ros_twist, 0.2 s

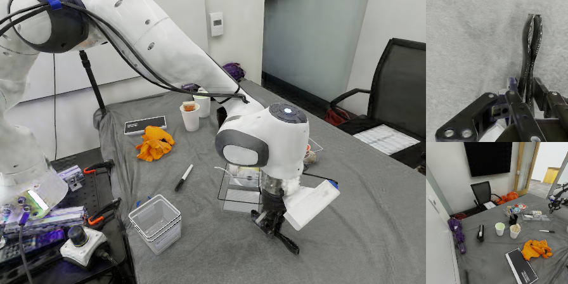R 545 -420 42, 0 0 -100, -98 -18 0, 21. Camera 257 -740 610, 33 76 -56, 90 -44 -7

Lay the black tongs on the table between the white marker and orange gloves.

twist: {linear: {x: -0.040, y: 0.117, z: 0.155}, angular: {x: -0.01, y: -0.01, z: -0.29}}
gripper: {position: 0.000}
